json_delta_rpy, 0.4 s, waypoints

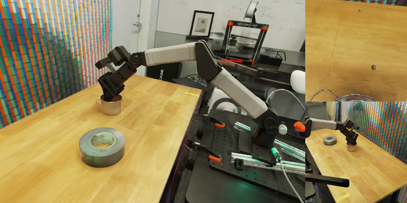R 630 68 51, 66 13 -74, 19 -98 0, 40. Camera 181 658 425, 34 -83 -44, -90 -42 11

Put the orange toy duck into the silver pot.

{"arm": {"position": {"x": -23.4, "y": -2.8, "z": 93.4}, "rotation": {"roll": 0.4, "pitch": -2.6, "yaw": 0.0}}}
